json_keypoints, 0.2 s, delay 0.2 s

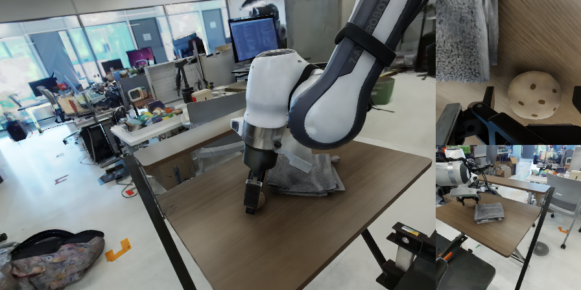R 635 183 13, 18 16 -97, -64 76 1, 88. Camera 260 435 381, 82 -41 -40, -52 -83 -20
{"arm": {"points": [613.1, 163.5, 129.0, 670.0, 141.9, 12.4, 600.5, 224.3, 13.1]}}

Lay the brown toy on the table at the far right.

{"arm": {"points": [613.8, 163.4, 129.3, 669.5, 142.9, 12.7, 602.7, 223.1, 13.4]}}
